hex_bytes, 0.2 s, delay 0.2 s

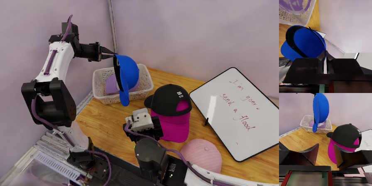R 14 477 307, -12 6 99, 97 -22 13, 56. L -118 383 597, 75 44 48, 11 -81 57, 2. Camera 732, 0 73 68, 100 1 0

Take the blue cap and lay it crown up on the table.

81F7E28407DB82E8415B27F380C7ED7DB7EC7A6FFF
